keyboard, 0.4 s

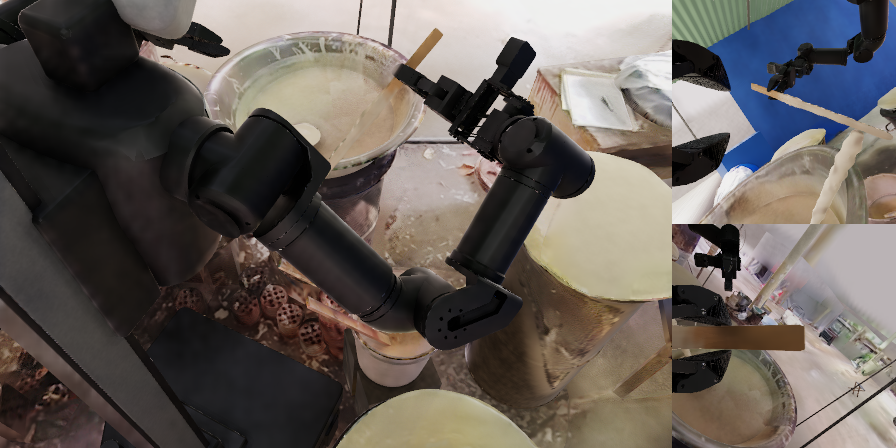R 123 582 795, -51 21 83, 67 70 23, 28. L -229 609 927, 95 10 -30, 9 83 55, 50. Camera 1741, 0 79 61, 100 0 0

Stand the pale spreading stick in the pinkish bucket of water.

R> d62 f82 w6 k6 e11 l19 x28
